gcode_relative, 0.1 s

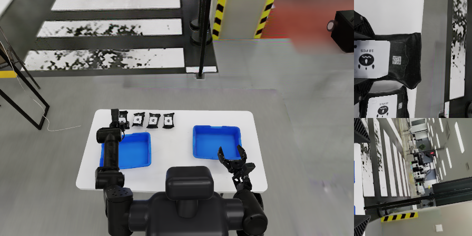R 403 -261 257, 99 17 0, 17 -97 -18, 104. L 665 404 67, 68 6 -73, 6 -100 -2, 58. Camera -121 27 1334, 55 0 -84, -1 -100 0

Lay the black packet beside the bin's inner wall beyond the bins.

T2 G91 G1 X2.3 Y0.1 Z-10.0 A0.0 B0.0 C0.0 S50.9
